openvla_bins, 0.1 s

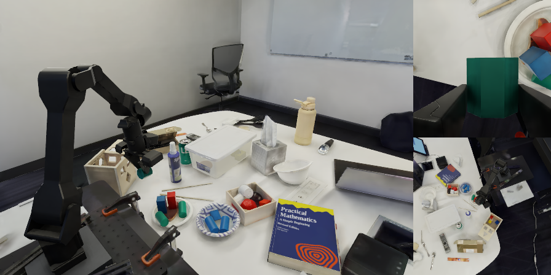R -229 113 861, 8 86 51, 81 24 -54, 35. Camera 644, -3 -90 -44

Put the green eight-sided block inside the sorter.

113 118 138 129 119 123 89
